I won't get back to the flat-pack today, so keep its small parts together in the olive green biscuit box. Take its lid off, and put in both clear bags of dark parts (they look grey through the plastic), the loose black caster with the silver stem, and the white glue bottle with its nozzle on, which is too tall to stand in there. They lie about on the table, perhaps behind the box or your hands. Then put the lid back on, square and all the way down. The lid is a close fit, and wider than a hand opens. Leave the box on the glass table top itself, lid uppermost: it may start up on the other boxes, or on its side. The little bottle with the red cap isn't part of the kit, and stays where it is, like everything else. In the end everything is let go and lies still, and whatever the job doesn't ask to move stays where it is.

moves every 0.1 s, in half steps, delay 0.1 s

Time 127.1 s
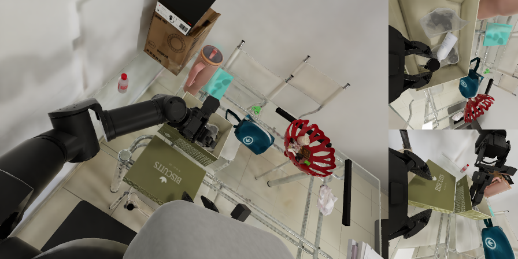C557 R573696281475560576590544495093e555651160 L591697332559580512569459440052e479629295

R498502499 L493508502499498502506
L493508502
L496506501
L496504501
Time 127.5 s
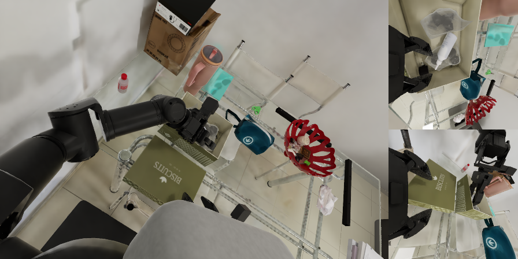C557 R573696281475560576590544495093e556651160 L590698333558580513569459440057e479629295

L498504501
L498480501
L498456499
L501414502
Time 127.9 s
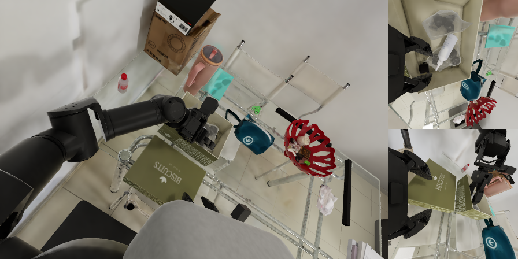C557 R573696281475560576590544495093e557651159 L589695332557581512570460441057e478629296

Re529496485 L500388506
Re536494483 L481386522503502497535
R501502496 L457398534503502497535
L467442528502500499526
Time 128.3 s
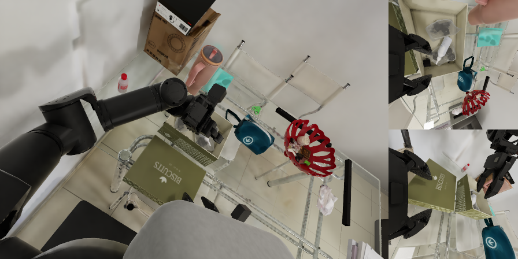C557 R573697281475560576590544495093e560650158 L584675334558581511569459441082e476626299

L490476514502498499511
L501496496
L503496497
L502496499
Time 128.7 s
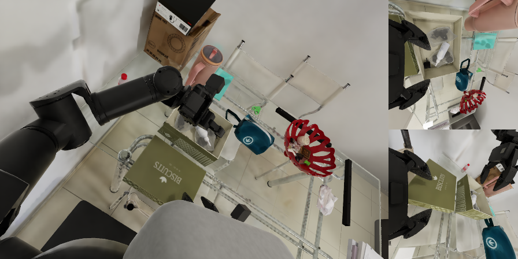C557 R573696281475560576590544495093e560650158 L583673336558581513570459441092e473625301

L502496499
hold
hold
hold
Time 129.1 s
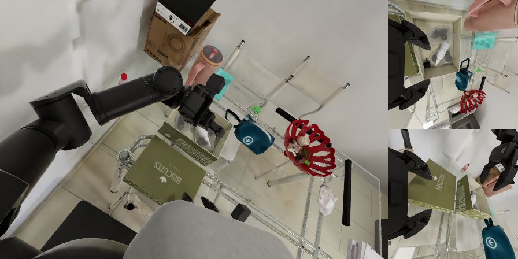C557 R573696281475560576590544495093e561650158 L583672336558581513570459441092e473625300

hold
L493482488481494495500
L486462475463488490500
L468446464449482482500
L455438452441478475500
L447438444447482468500
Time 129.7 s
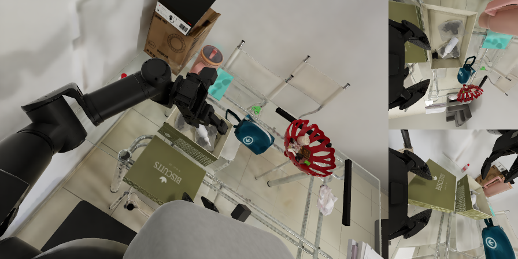C557 R573696281475560576590544495093e561650158 L579660327568573492567433468092e466630297

L447440435453486462500
L442458432468490458500
L438474433484492454500
L427506440504496457500
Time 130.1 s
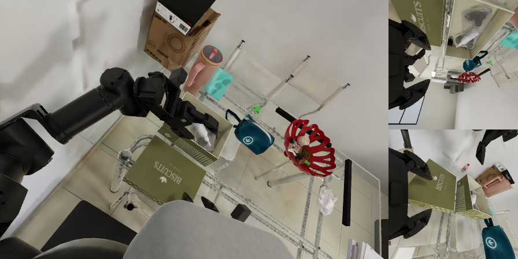C557 R573696281475560576590544495093e561650158 L569649313588544482543410491092e450641283

L423532449518498464500
L418562467533496480500
L419580479542492491500
L419594492550490508500
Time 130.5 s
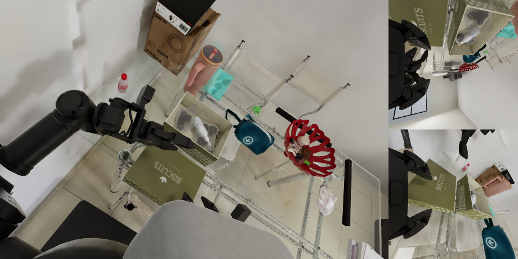C557 R573696281475560576590544495093e561650158 L555658306595531491528408473092e436647265

L418606502554488523500
L421606507552486537500
L424606506550484545500
L431600503543486541500
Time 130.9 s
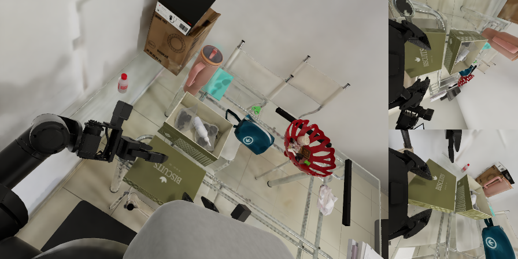C557 R573696281475560576590544495093e561650158 L536684311583552521553438442092e425647244

L435596494532488536500
L463558490515494519500
L492520483
L502500494
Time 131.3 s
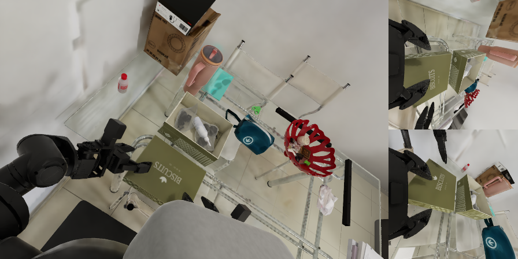C557 R573696281475560576590544495093e561650158 L528696310573560534565456438092e420644236

hold
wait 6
R499510504 L506510502
R496520507 L510522503
R494538513 L515540504
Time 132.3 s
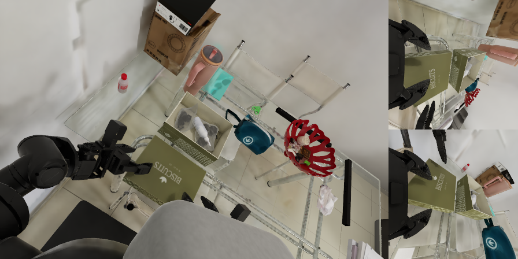C557 R573697282475560576590544495093e561650158 L529696310573560533564456437092e420644236

R493546519e526500503 L520550503
R486538515e529500500 L522542496
R483528510 L521528493
R476512510 L520514487
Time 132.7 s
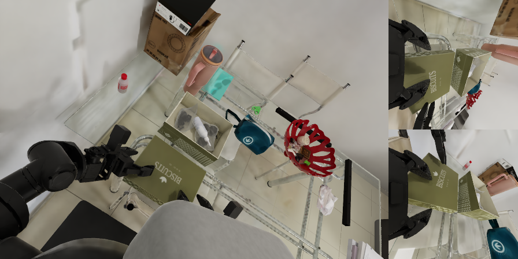C557 R571705284475560576590544495093e564650158 L533704310573560533564456437092e423646237

R476502510 L518506486
R473492509e513498497 L519498485
R466484509e520496495 L523490477
R472438505504496501500 L524444473499504496500
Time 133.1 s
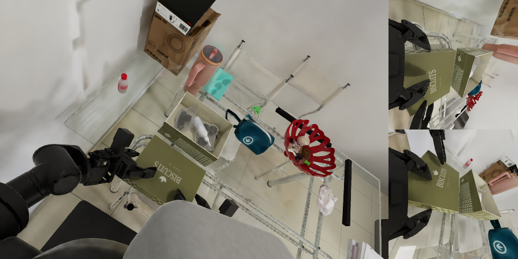C557 R570707285478562575591541492093e565650158 L534705309571561535567459438093e424647236

R477392502508494502500 L528398473502504492500
R487368509514492502500 L536376477505502489500e512504480
R493374510514492502500 L538380475505500489500e522510479
R502378523515490500500e538506527 L544386483504498485500
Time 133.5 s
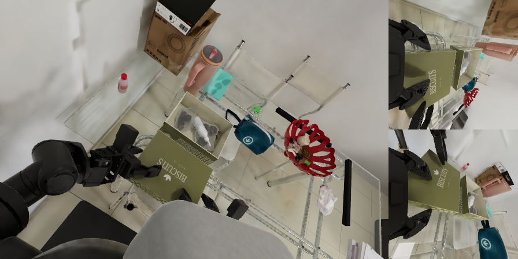C557 R572688284479561576592539495093e569650159 L536686308570559540568461438093e426648235

R507380533515488498500e554510546 L550392493505498483500
R517402557513484497500 L560412515504498485500
R526420578513484499500 L569428536504498487500
R534450601512486503500 L580456562503500490500e566524585
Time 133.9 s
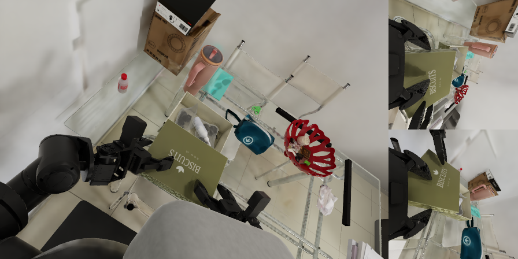C557 R580671293478557579594534502093e580651170 L543670315571552547569461439093e435651239

R539472613510488507500e583484590 L586478578502502494500e566516606
R527488611507492510500e566480585 L582486587501506502500
R520492605506496514500 L578484586500510506500
R509488596505500518500 L570474584500512508500
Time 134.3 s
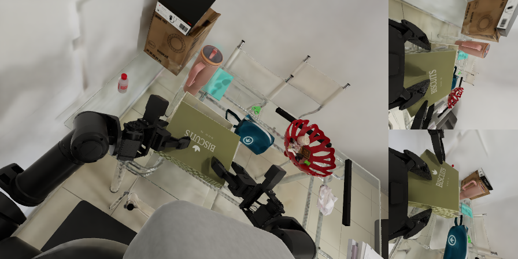C557 R594669315475553581593538504093e592649187 L556667335569553549570464438093e448652259

R501484587505502520500 L565470578499514510500e562458627
R501482585507504521500 L566468577501516511500e553446621
R501482585509502521500 L565472572503516511500
R489484555507498512500e508488538 L547484534501510504500
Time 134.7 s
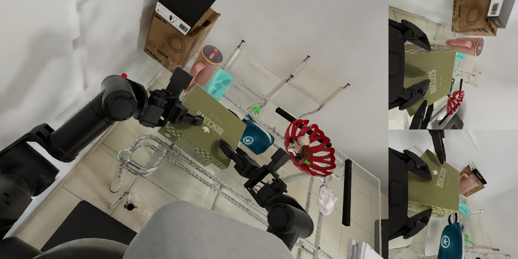C557 R600669329475549584589546499093e593647199 L564663352567558545569471434093e458646279

R475484522505494505500e507494512 L528494497498506499500
R469488506503494505500 L519504478496506499500
R469486506505494505500 L519502478497506497500
R469484506505494505500 L519502478497506497500
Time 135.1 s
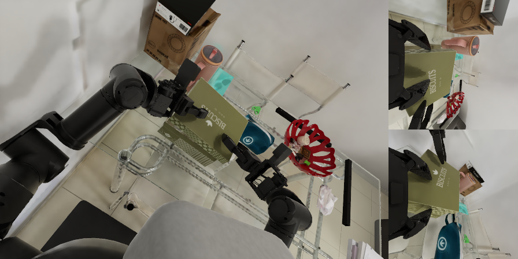C557 R601669333476548584588548498093e595645203 L566661357567559546569474433093e462642285

R469484506505494505500 L519502478497506497500
R469484506505494505500 L519502478497506497500
R469484506505494505500 L519502478497506497500
R469482508505494505500 L519502478496506499500
